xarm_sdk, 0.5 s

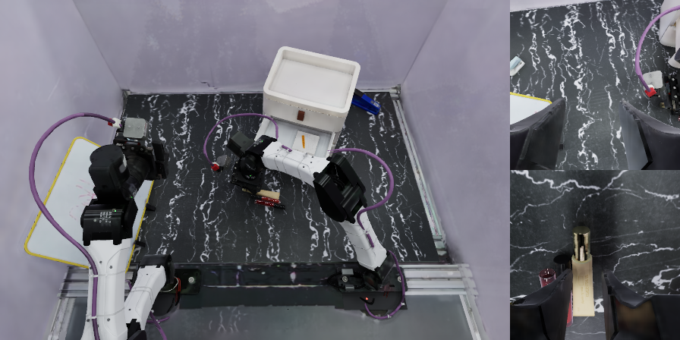R 300 43 29, 5 26 -96, 98 -20 0, 29. L 251 286 323, 94 -14 -31, -14 -99 -1, 54. Camera -178 32 975, 50 0 -87, -1 -100 -1
right.set_servo_cartesian([300.5, 43.2, 29.2, 179.9, -15.4, 78.6])
right.set_gripper_position(268)
left.set_servo_cartesian([251.0, 285.5, 322.9, -179.1, -71.9, -9.2])
left.set_gripper_position(503)

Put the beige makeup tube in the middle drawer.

right.set_servo_cartesian([303.0, 42.6, 20.4, 180.0, -14.8, 78.6])
right.set_gripper_position(216)
left.set_servo_cartesian([251.0, 285.6, 322.8, -179.0, -71.9, -9.2])
left.set_gripper_position(505)
